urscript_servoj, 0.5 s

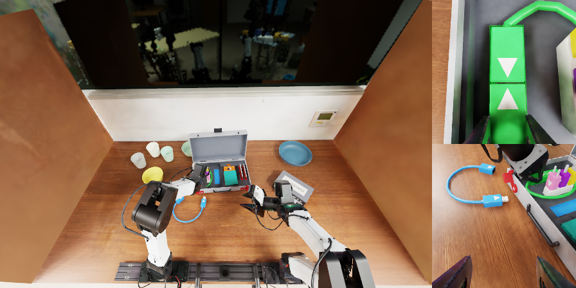R joints 3 68 28 -10 -56 -47, 252 -91 139, 30 85 -43, 95 -32 3, 44. L joints -20 107 56 -5 -15 -20, 415 143 29, 58 5 -82, 8 -100 0, 24. Camera -75 20 878, 68 2 -74, 1 -100 -2
servoj([0.0608, 1.1856, 0.4973, -0.1717, -0.9743, -0.8165]) # right
rq_move(135) # right
servoj([-0.3577, 1.8635, 0.9770, -0.0921, -0.2544, -0.3417]) # left
rq_move(190) # left

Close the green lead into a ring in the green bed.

rq_move(134) # right
servoj([-0.3595, 1.8615, 0.9766, -0.0965, -0.2575, -0.3426]) # left
rq_move(150) # left
